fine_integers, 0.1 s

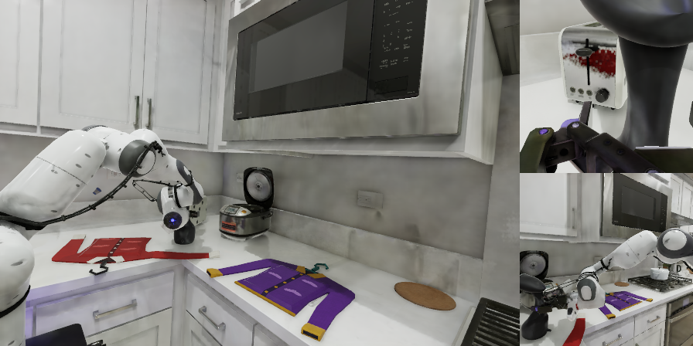R 678 482 158, 59 80 -10, 80 -59 0, 87. Camera 29 -705 440, 70 71 -4, 71 -70 7
67785,48155,15782,-17532,-8893,-15923,8692

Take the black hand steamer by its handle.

67595,48092,15881,-17518,-8903,-15913,8289
